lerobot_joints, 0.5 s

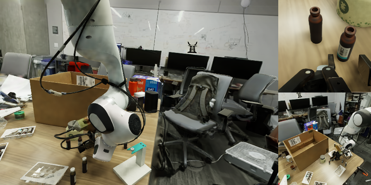R joints -13 43 -2 -123 86 128 16, 514 22 22, 28 74 -61, 94 -35 1, 32. Camera 27 -302 449, 95 17 -27, 20 -97 9
{"j1.pos": -13.2, "j2.pos": 43.2, "j3.pos": -2.2, "j4.pos": -122.9, "j5.pos": 86.0, "j6.pos": 127.7, "j7.pos": 15.6, "grip.pos": 39}

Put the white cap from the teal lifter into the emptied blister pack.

{"j1.pos": -5.3, "j2.pos": 22.9, "j3.pos": -10.6, "j4.pos": -134.0, "j5.pos": 66.5, "j6.pos": 140.4, "j7.pos": 36.8, "grip.pos": 40}
